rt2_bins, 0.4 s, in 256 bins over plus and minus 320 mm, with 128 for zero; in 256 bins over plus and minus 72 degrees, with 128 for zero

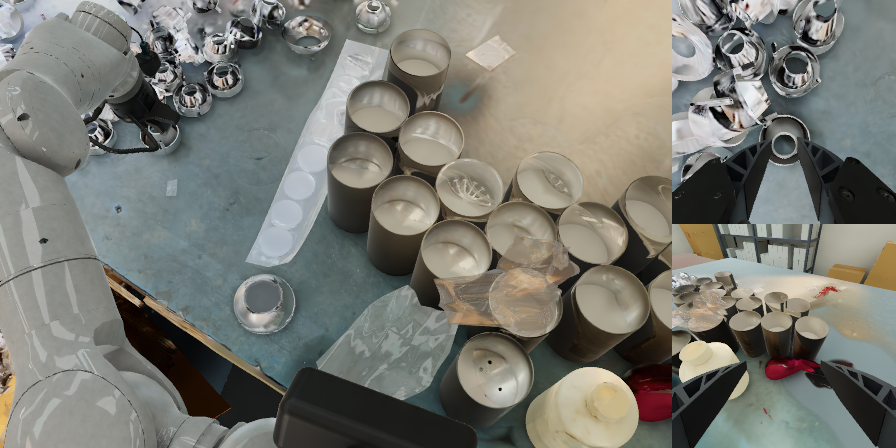R 255 -422 245, 76 29 -58, 36 -93 1, 89. L 488 520 40, 19 -1 -98, -4 -100 0, 36. Camera -2 1 989, 41 16 -90, 36 -93 0

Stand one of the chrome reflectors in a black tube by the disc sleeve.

0 128 128 128 128 128 128 2 127 127 133 128 128 128 165
